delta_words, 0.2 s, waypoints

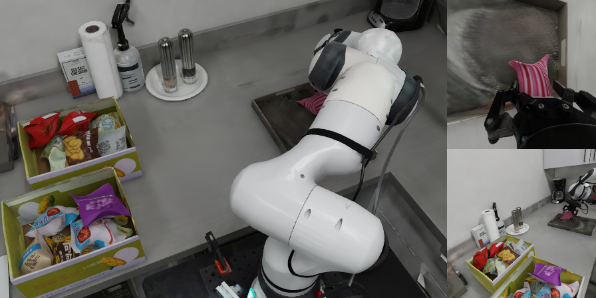R 324 1068 1109, -34 92 21, -30 -32 90, 88. Camera 1103, -1 76 65, 100 1 0

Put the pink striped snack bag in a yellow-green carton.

R right 2 down 2 tipright 1 open 1
